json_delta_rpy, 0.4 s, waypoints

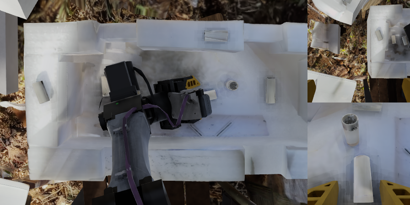R 371 -179 22, 16 -80 -57, -98 -19 -1, 41. L 275 201 389, 48 2 -88, 1 -100 -1, 93. Camera 442 -113 869, -10 3 -99, 0 -100 -3

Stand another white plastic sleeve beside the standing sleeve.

{"right": {"position": {"x": -3.2, "y": 1.2, "z": -5.6}, "rotation": {"roll": -0.9, "pitch": -0.4, "yaw": -0.1}, "grip": 0.45}, "left": {"position": {"x": -0.1, "y": 0.0, "z": 0.1}}}
